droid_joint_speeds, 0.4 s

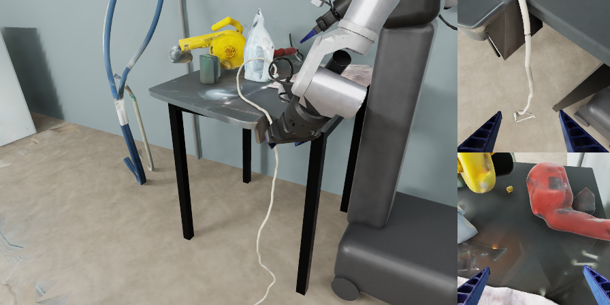R joints 25 -11 8 -135 -12 49 -93, 334 -212 126, 79 13 -60, 15 -99 -2, 103. L joints 18 61 -34 -58 -11 -49 57, 128 419 -33, 50 -51 -70, -72 -70 0, 65. Camera -182 1142 357, 49 -73 -47, -84 -55 -3

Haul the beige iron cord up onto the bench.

[0.00, 0.00, 0.00, 0.00, 0.00, 0.00, 0.00, 0.00, -0.03, -0.02, -0.03, 0.04, -0.02, 0.02, -0.02, 0.36]
